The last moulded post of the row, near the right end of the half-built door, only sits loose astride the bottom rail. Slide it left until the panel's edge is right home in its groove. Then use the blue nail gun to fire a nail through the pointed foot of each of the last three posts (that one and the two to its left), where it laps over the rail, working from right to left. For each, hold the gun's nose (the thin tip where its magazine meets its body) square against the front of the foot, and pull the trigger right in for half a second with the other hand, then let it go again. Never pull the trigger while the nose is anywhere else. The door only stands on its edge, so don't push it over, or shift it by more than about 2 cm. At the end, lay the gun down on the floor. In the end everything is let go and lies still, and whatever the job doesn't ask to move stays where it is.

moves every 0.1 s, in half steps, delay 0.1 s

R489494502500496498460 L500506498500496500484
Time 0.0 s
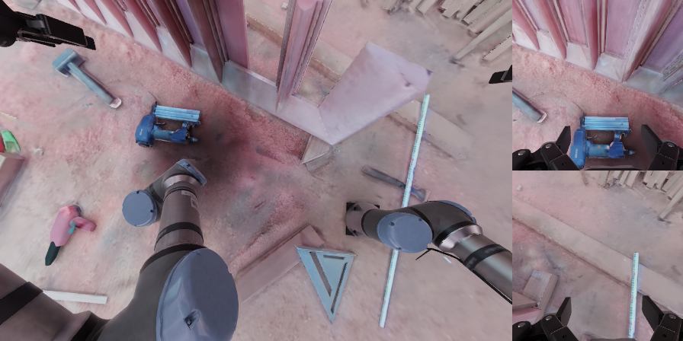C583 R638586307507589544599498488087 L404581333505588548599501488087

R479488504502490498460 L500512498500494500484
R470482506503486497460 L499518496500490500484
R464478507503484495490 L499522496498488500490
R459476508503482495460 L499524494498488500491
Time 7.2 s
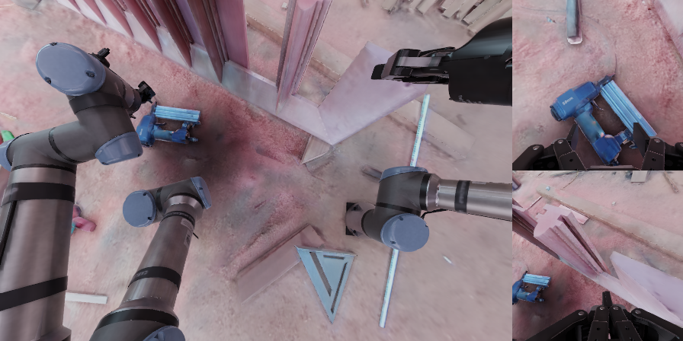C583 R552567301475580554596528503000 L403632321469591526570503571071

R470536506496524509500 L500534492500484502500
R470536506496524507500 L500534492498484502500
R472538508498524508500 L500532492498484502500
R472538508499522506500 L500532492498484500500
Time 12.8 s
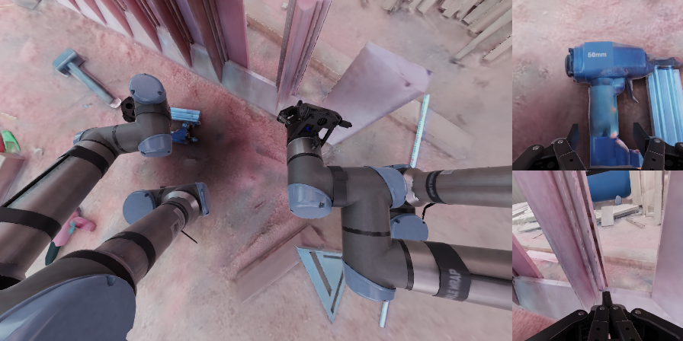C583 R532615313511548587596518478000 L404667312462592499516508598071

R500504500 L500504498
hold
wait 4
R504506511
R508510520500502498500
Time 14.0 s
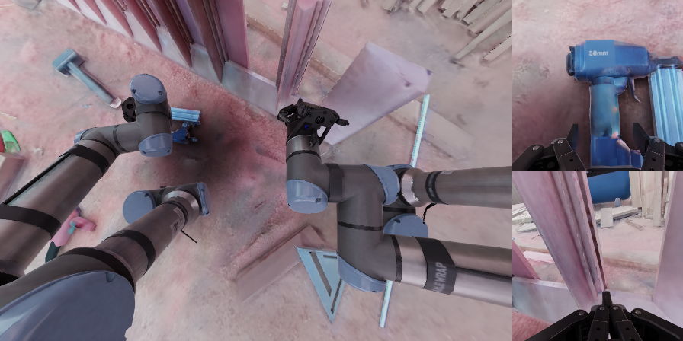C583 R533618316512547587596516478000 L404667312462592498516508598071

R518524541498506498500
R518522539
R516522538
R516522538498504498500
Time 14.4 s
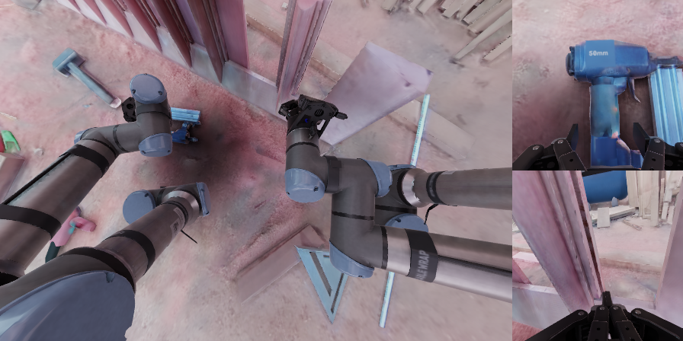C583 R535620321515547587596515475000 L404667312462592498516508598071

R516522540
R515522542498504498500
R515524542498506498500
R516522540
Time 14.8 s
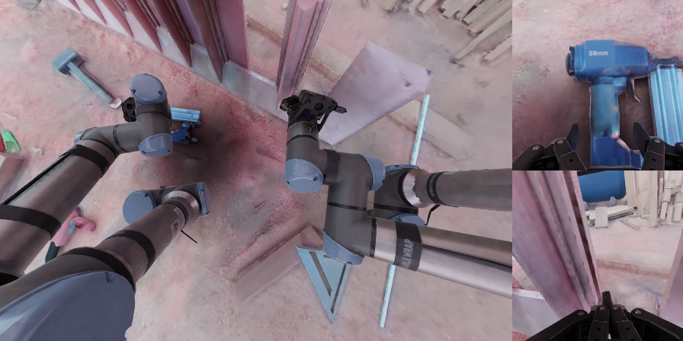C583 R537623326517548586595514474000 L404667312462592498516508598071

R508518537498502500500
R499514533
R495510525500498502500
R490506518
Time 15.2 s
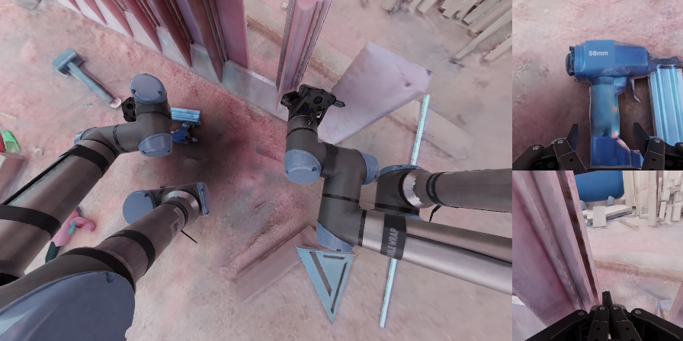C583 R538625330518548586595514473000 L404667312462592498516508598071

R486502515502496502500
R485502513502494502500
R483500513502494502500
R481500514502494502500
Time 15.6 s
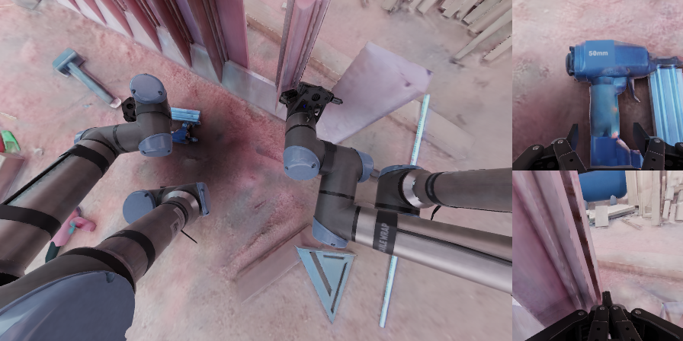C583 R537626332516548586595515474000 L404667312462592498516508598071

R479500514501494504500
R476500515501492504500
R474500515501492504500
R474500515501492504500
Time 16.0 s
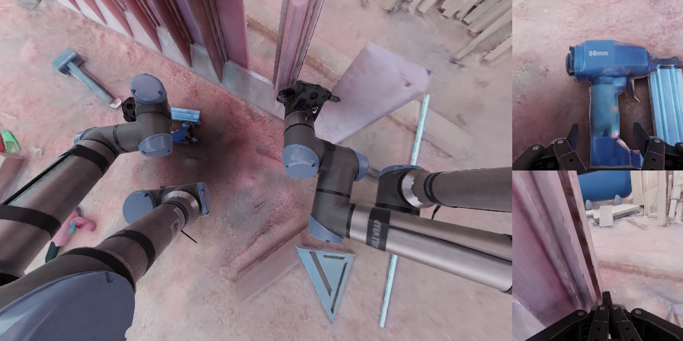C583 R534626334513547587596516477000 L404667312462592498516508598071

R474500515501492504500
R474500517503492505500
R474500517503492505500
R474498517503492505500
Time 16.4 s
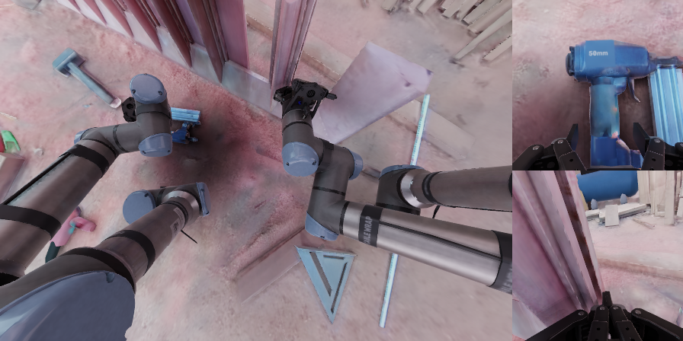C583 R531626335509547588596518480000 L404667312462592498516508598071

R474498517501492504500
R474498517501494504500
R474498517501494504500
R474498517501494504500
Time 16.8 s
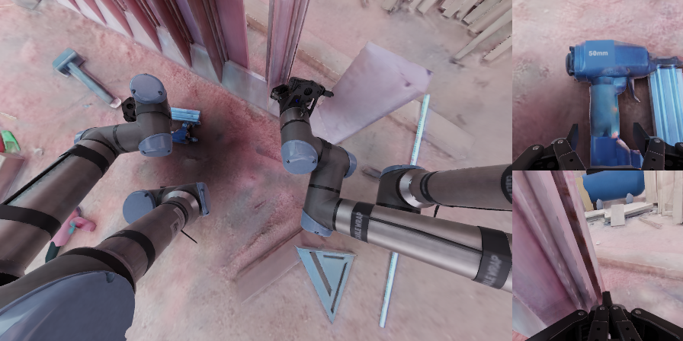C583 R528626337506546589597520483000 L404667312462592498516508598071

R474500517503492503500
R474500517503492503500
R474500517503492503500
R474498515501492504500
